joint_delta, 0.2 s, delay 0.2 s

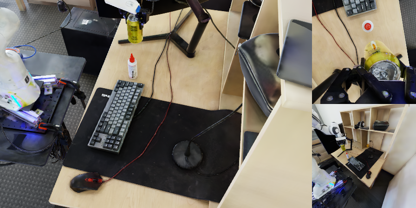R joints -7 0 38 -126 0 126 -38, 452 278 252, 0 0 -100, -93 38 0, 66. Camera 697 -734 1120, -8 58 -81, 99 16 1

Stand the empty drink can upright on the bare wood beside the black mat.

R474464482485529485445499
